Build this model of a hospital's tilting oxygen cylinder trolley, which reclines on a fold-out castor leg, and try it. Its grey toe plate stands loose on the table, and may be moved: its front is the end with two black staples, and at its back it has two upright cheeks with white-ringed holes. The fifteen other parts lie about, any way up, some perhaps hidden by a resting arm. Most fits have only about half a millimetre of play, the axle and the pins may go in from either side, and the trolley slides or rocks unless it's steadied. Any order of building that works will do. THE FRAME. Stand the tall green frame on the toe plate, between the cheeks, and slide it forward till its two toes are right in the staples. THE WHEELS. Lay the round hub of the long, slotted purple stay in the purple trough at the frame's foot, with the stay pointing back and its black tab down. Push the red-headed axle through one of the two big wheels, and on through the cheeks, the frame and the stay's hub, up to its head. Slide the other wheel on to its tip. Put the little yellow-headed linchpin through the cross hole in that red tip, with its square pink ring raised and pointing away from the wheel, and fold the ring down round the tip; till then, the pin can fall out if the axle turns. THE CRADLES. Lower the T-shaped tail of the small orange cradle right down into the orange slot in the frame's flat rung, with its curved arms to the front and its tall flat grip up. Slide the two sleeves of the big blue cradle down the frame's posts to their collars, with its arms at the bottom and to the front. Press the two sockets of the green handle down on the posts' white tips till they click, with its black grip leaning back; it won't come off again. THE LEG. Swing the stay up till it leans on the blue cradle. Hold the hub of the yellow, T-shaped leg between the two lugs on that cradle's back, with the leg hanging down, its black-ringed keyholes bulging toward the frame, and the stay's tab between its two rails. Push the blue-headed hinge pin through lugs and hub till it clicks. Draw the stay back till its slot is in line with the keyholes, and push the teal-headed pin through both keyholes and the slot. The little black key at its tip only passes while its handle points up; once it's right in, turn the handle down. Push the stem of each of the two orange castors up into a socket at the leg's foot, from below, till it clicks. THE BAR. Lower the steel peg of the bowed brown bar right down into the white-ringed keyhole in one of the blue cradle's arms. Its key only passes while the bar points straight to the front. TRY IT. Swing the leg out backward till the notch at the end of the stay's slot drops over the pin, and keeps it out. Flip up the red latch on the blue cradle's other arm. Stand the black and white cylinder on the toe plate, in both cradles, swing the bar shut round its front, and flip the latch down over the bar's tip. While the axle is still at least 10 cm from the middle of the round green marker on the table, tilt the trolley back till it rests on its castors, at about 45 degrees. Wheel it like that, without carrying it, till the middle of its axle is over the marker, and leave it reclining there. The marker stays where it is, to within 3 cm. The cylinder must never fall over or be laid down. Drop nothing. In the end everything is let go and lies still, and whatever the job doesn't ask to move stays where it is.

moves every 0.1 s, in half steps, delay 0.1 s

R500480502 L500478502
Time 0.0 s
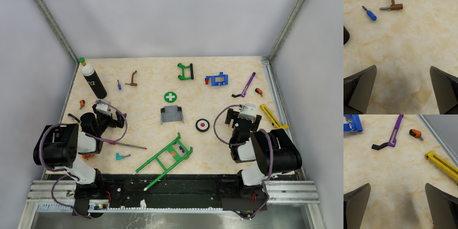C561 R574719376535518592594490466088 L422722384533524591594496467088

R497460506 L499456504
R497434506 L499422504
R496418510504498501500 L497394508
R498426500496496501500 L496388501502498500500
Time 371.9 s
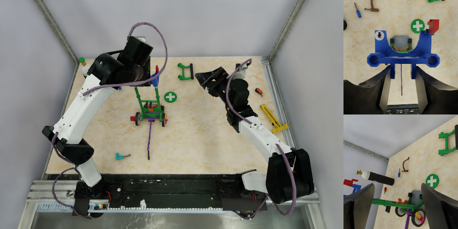C561 R522670393460509591555582516075 L464654378505570571600498495038

L499506506
L501506504
L504506503
L502504500
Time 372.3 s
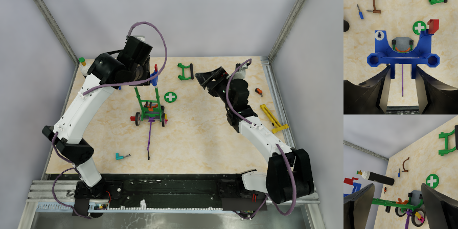C561 R522670393460509591555582516075 L464654379504569572600499495038

L502504500
L502504500
L502504500
L502504500
L502504500
L502504500
L502504500
L502504500
L502504500
L502506502
L502510502
L502512502
L503516505500502500490
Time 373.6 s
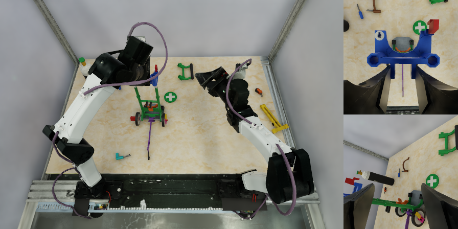C561 R522670393460509591555582516075 L464656379504570571600500495038

L501506504
L502496502
L500488500503502494490
L498488498
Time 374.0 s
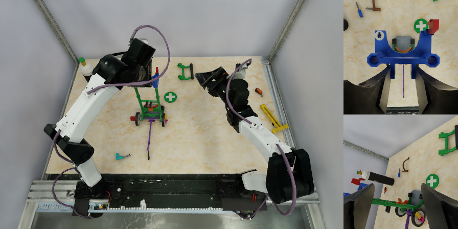C561 R522670393460509591555582516075 L464658380503571570600500495038

L498488498
L499488496
L499488496
L499488496
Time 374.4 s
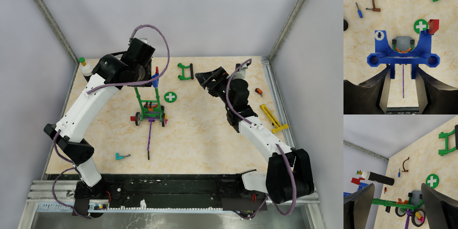C561 R522670393460509591555582516075 L464658380503571571600500495038

L499490496
L499490494
L499494496
hold
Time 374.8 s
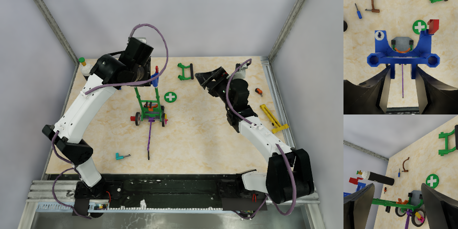C561 R522670393460509591555582516075 L464657380505570571600498495038

hold
L502504500
L502504500
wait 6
L502508500
L502512500
L504518501
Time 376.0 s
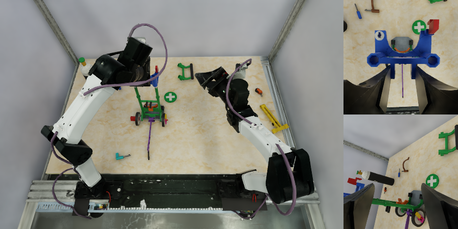C561 R522670393460509591555582516075 L464657380505570571600499494038

L502518500
L502514500
L500508498
L500500498507500497490
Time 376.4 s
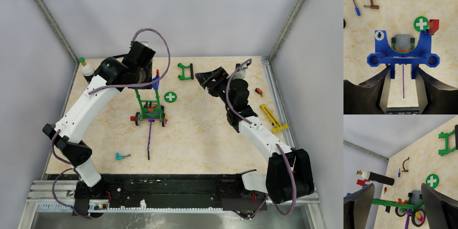C561 R522670393460509591555582516075 L464663380504572569600500494038

L498498498507500497490
L498494498507500497490
L498498498505500497490
L499500496
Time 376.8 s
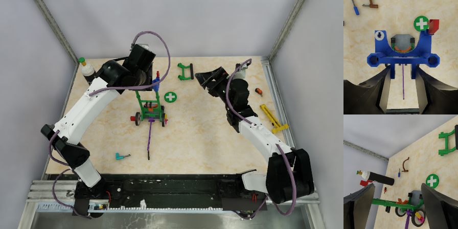C561 R522670393460509591555582516075 L464665380504572570600500494038

L499498496
L499492496
L501486496
L499488496
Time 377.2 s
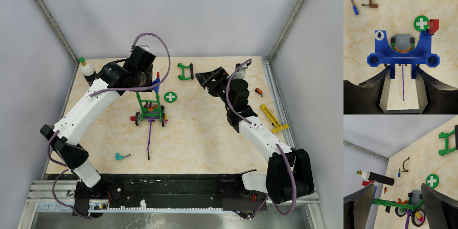C561 R522670393460509591555582516075 L464666380504572570600500494038

L499488496
L499488496
L499488496
L498492498
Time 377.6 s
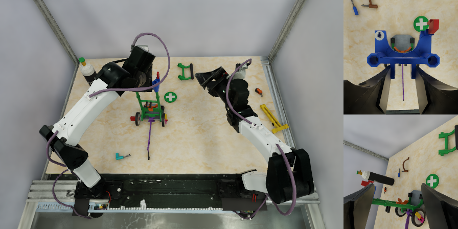C561 R522670393460509591555582516075 L464665380505571570600499494038

hold
hold
L500504500
hold
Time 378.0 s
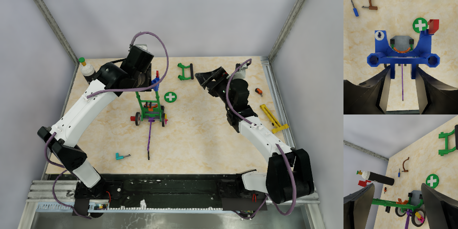C561 R522670393460509591555582516075 L464664380505570571600498494038

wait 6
L500514500
L500522500502498500490
L500532500
L498530502
L498520502507498497490
L498520502505498497490
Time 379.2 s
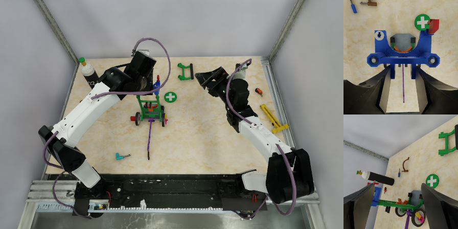C561 R522670393460509591555582516075 L464671379504571570600500494038

L498512502
L498512502
L498510502
L498510502
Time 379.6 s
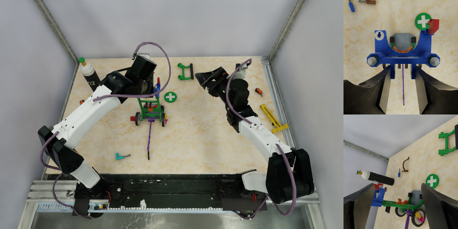C561 R522670393460509591555582516075 L464675380504571570600500494038

L498502502
L498502502
L496504501
L496508499
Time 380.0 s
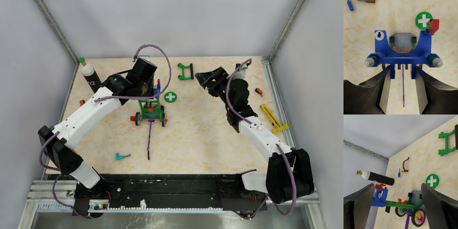C561 R522670393460509591555582516075 L464677380504571570600500494038

L496508499
L496508499
L498508500
L498508500
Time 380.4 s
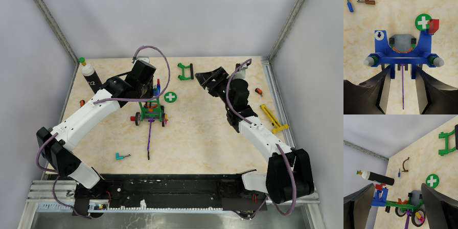C561 R522670393460509591555582516075 L464678380505569572600499495038

L498508498
L498508498
L498508498
L498508498
L500508498
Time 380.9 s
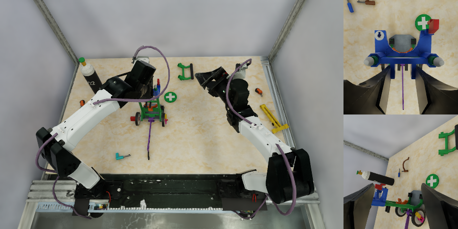C561 R522670393460509591555582516075 L464678380505569572600498495038

L500508498
L500508498
L500506498
L500508498
L500508498
L500504498
L502502500500500500490
L502502498500500500514
L500502500500500500515
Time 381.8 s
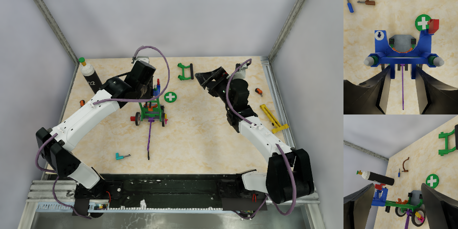C561 R522670393460509591555582516075 L464678380505569572600498495038

L500502500500500500513
L502490502
L503486505
L503486505
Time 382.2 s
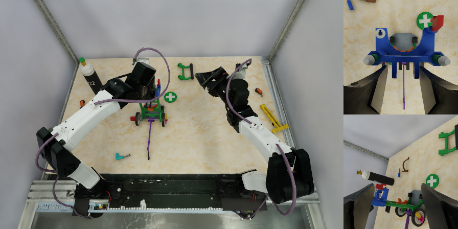C561 R522670393460509591555582516075 L463679379504570572600499495051

L503486505
L504476503
L502468502
L500452502
L496446501
L489434506
L482430513495502505500
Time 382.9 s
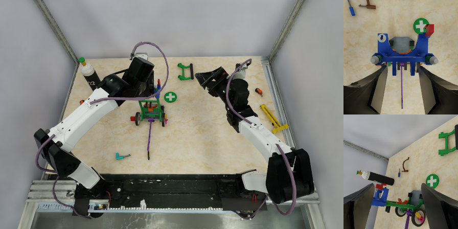C561 R522670393460509591555582516075 L464669380506566574600496495051

L470428535493504507479
L455430553490506509479
L448466566488508510484
L450500569486512512500
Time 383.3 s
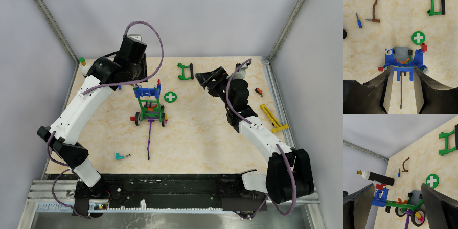C561 R522670393460509591555582516075 L461656388506564576600494497031

L458530560484514513500
L465542561486516510500
L471544564491516507500
L473540566495514503500
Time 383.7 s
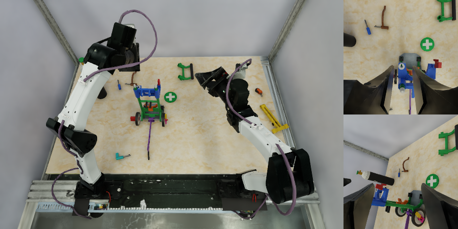C561 R522670393460509591555582516075 L453658399504569572600498497031

L475538577500514502500
L478540585502514500500
L480538586504514501500
L477534587506512499500
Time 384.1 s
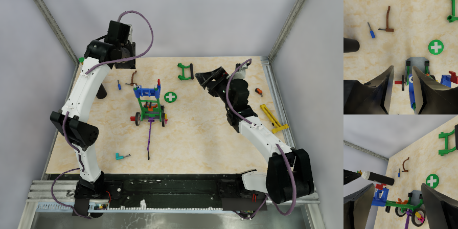C561 R522670393460509591555582516075 L447667410504572569600499494031

L477532587508512499500
L480528586509512497500
L480538584509512497500
L481548580508512499500
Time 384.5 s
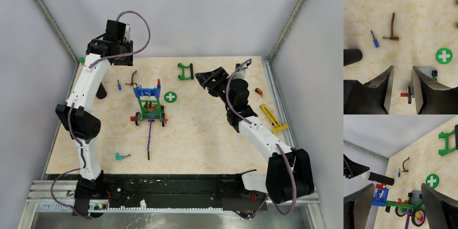C561 R522670393460509591555582516075 L442673419505572569600500493031

L482552572508512499500
L485564566506512499500
L486582560504512501500
L486590557502510500500
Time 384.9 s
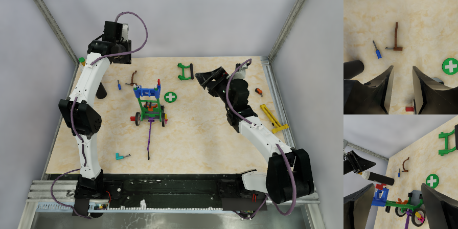C561 R522670393460509591555582516075 L438682429507571571600499491031

L489596553502510500500
L489594553504510499500
L489590551506508499500
L490582547506508499500
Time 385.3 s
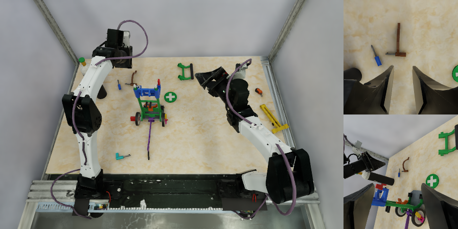C561 R522670393460509591555582516075 L436694433507572569600500490031

L493572543506508499500
L494562537506508499500
L495554530504508499500
L496542524504508499500
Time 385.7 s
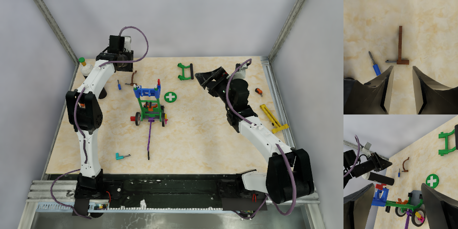C561 R522670393460509591555582516075 L435704438508571570599499490031

L497538520504506499500
L497536516502506500500
L496538513500506500500
L496540513500506500500
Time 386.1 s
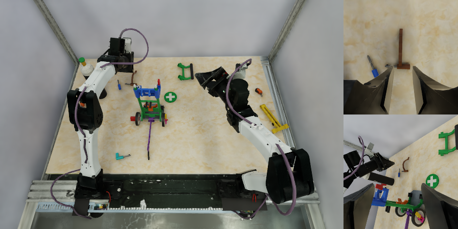C561 R522670393460509591555582516075 L435707440508570571599499489031

L494540511500506500500
L494540509500506500500
L494538509500506500500
L494532509500506500500
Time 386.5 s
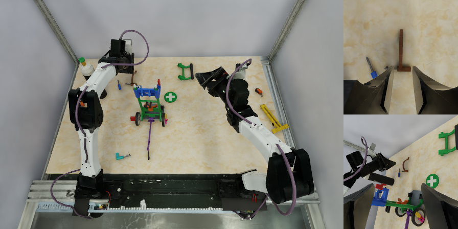C561 R522670393460509591555582516075 L435710441508570571599499489031

L497528508498506500500
L495526505498506500500
L495524503498506500500
L495520503500506500500
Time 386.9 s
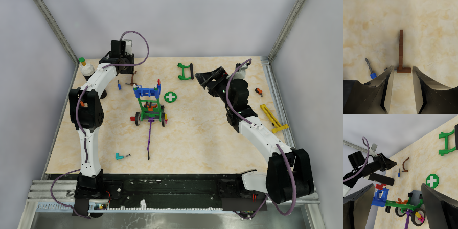C561 R522670393460509591555582516075 L435711441509570571599499489031

L495520503500506502500
L495518503
L500514502
L502508500
